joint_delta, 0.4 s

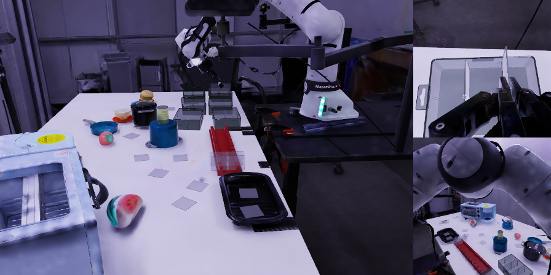R joints -31 55 -19 -81 -13 108 -41, 340 -515 82, -62 -4 -78, -5 100 -1, 7. Camera 500 1313 534, -4 -92 -38, -100 5 0

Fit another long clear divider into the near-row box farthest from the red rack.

R500519498522502494502493
